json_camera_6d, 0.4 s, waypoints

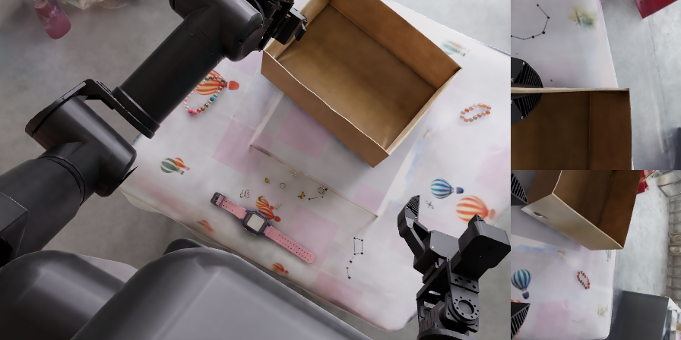R 319 57 781, 26 -65 72, 95 32 -5, 94. L 84 -305 929, 37 -28 89, 75 65 -11, 3. Camera 981, 0 -17 -99
{"right": {"position": [0.319, 0.057, 0.781], "rotation": [0.202, -0.691, -0.694, 0.946, 0.322, -0.046], "gripper": 0.094}, "left": {"position": [0.084, -0.305, 0.929], "rotation": [0.546, -0.706, -0.451, 0.752, 0.650, -0.107], "gripper": 0.003}}

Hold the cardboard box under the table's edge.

{"right": {"position": [0.319, 0.057, 0.781], "rotation": [0.202, -0.691, -0.694, 0.946, 0.322, -0.046], "gripper": 0.094}, "left": {"position": [0.083, -0.310, 0.911], "rotation": [0.540, -0.705, -0.459, 0.756, 0.647, -0.105], "gripper": 0.000}}
